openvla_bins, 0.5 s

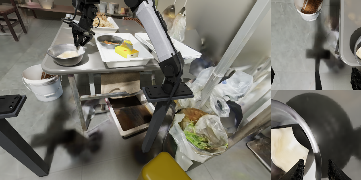R -294 -237 646, -49 78 40, 38 -22 90, 32. L -531 -344 343, -23 39 89, 95 -10 29, 94. Camera 342, 13 -75 -64

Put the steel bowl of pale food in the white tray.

126 133 130 128 128 128 87 128 128 128 128 128 128 255
